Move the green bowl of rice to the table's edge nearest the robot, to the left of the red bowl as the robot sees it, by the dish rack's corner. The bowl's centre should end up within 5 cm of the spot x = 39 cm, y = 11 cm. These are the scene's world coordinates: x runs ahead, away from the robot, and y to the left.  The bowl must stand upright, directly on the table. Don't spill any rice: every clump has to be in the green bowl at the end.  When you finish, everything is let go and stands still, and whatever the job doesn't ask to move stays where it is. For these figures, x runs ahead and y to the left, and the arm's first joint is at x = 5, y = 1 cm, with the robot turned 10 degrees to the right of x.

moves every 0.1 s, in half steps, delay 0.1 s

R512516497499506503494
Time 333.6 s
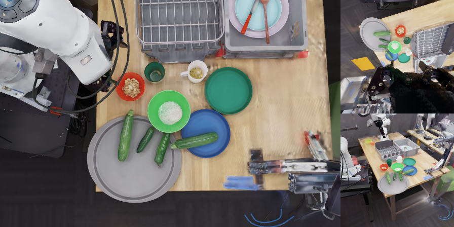C584 R470687297528596498524495597088e334621320

R524532495498512505494
R548562490496522511488
R570586484494530514494
R588608475494538519489
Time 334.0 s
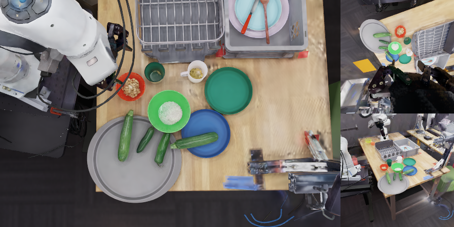C584 R473693297524597496531496595075e341619320

R601620471494544523495
R611626468494548523488
R618628469494548523493
R619628471494548523488
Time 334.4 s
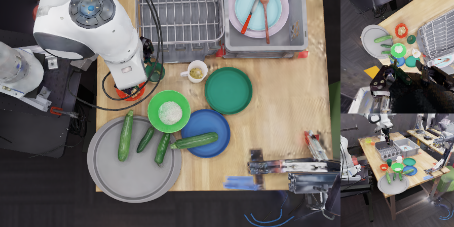C584 R484712294511599489551504586063e362616318

R620630473494548523494
R618630473494548523488
R617632474495548522493
R609634473494550525488
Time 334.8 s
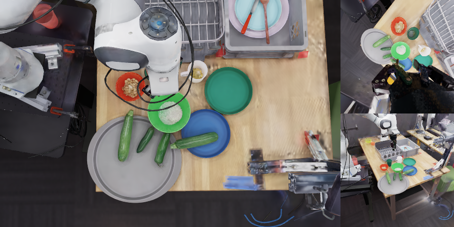C584 R498731291497599485568513572051e389619312

R603636474494550525494
R599638479493550526495
R596640482493550526500
R583634484492546524500
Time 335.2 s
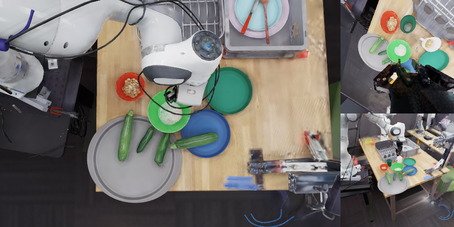C584 R509752288482597486582522553044e414632305

R573626485491542522500
R556600486492532520500
R542574491494526514500
R530538494495518509500
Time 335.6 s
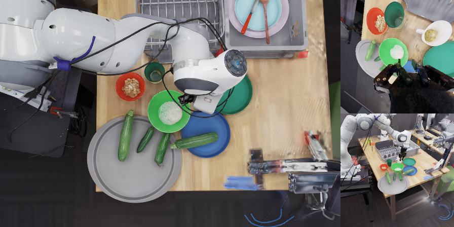C584 R516770287471595488587532538044e429647303

R521510497496512506500
R513494500497506504500
R510486502
R506488504
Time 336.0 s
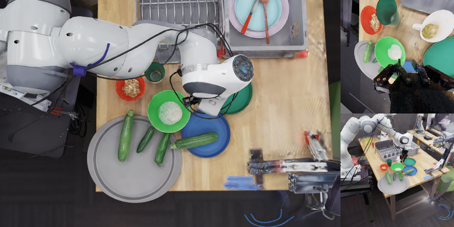C584 R518773286469594488588533535044e433653302

R504490503
R502494504
hold
hold
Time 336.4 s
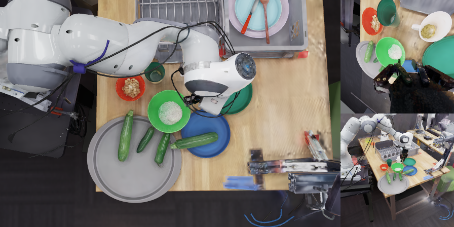C584 R518771287468594488588534534044e433653303

hold
hold
hold
hold
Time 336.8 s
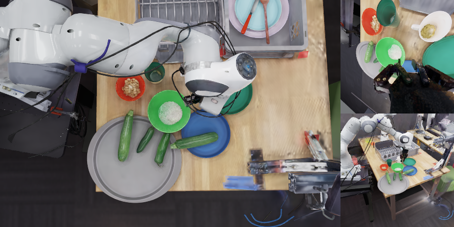C584 R518772287468594488588535533044e434653303

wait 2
R495512498
R489528496
R482548495
R479564493
R476574492
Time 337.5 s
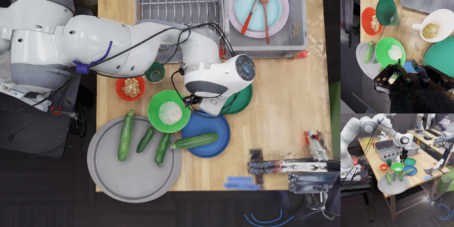C584 R517776286466593488587536533044e435655303

R475576490
R478564491
R481552494
R488532495500500496460
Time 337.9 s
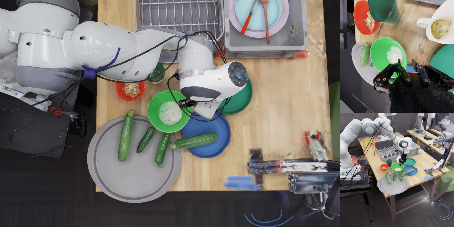C584 R514786285466593488587536533044e436658302

R494518496500500496460
R496508497500500496460
R499504498499500494469
R499504498499500494478
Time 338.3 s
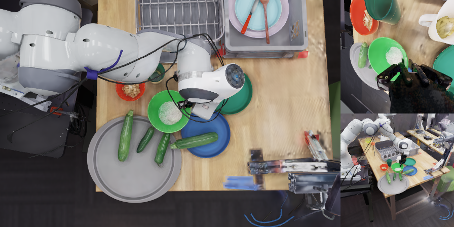C584 R513788285466593488587536533013e437658302

R497504499500498496488
R495502498
R495502498
R495502498
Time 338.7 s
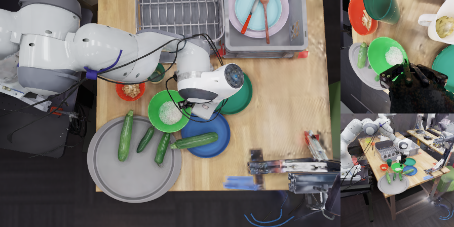C584 R513788285467594488588535533003e436658302

R496504497
R496504497
R496504497
R496504497
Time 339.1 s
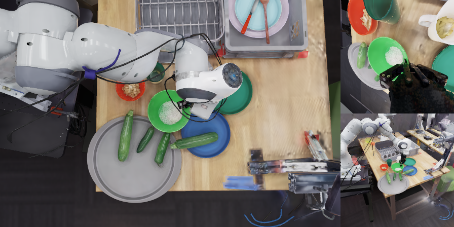C584 R513788285468594488588534533003e436657302

R496504497
R496504497
R496504497
R498504496
R498492496
R496478497
R497452499
R498424501
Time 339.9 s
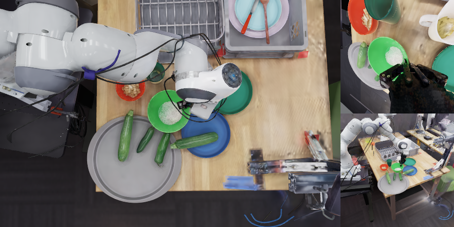C584 R513787285468594488588534533003e435656302

R497392504
R494364510
R484356517
R478358524
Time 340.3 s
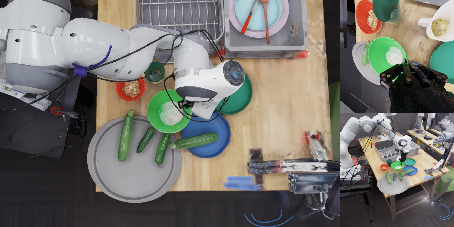C584 R514775284470594487589533532003e431650303

R472380529
R467402534504500505497
R472434529504500505497
R477456525505500506497
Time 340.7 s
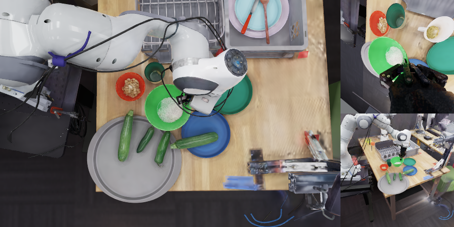C584 R512762286470595486589533533003e426643304

R483470520505500506497
R489476519505502506497
R493476517505502506497
R495474518504502505497
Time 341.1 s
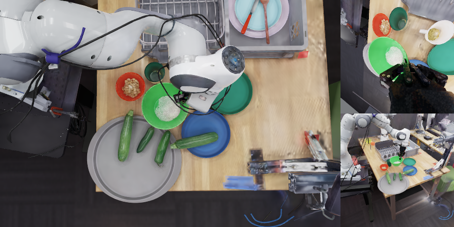C584 R510762287469594487588533533003e424641305

R500474513
R503478510
R504488505
R504496500
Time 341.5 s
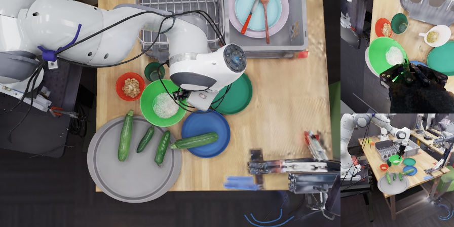C584 R509758289468594488588534533003e424640305

R503504496
R502506495
R502508495
R503508496
